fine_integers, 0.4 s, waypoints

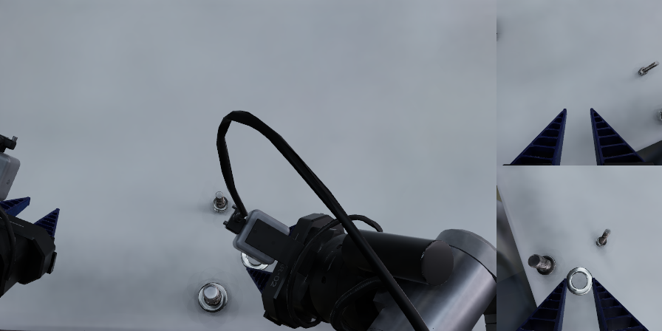R 276 -4 71, 26 57 -78, 91 -42 0, 35. L 314 240 128, 60 -22 -77, -34 -94 0, 34. Camera 144 6 893, 28 1 -96, 3 -100 0
27601,-414,7104,-22489,-14327,-7896,3530,31374,24001,12831,28084,-4904,10063,3426

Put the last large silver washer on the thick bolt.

24166,3498,9197,-21063,-15792,-7407,0,31371,24006,12823,28077,-4908,10053,3432
